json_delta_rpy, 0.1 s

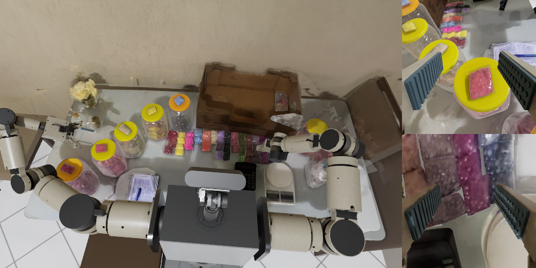R 469 -304 67, 24 -4 -97, -23 -97 -2, 57. L 352 544 315, 16 -77 -61, -98 -5 -19, 57. Camera -172 32 1280, 52 2 -86, 8 -100 2

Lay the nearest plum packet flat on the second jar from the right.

{"right": {"position": {"x": -4.0, "y": -2.2, "z": -2.3}, "rotation": {"roll": -0.1, "pitch": 0.2, "yaw": 1.5}, "grip": 0.76}, "left": {"grip": 0.76}}
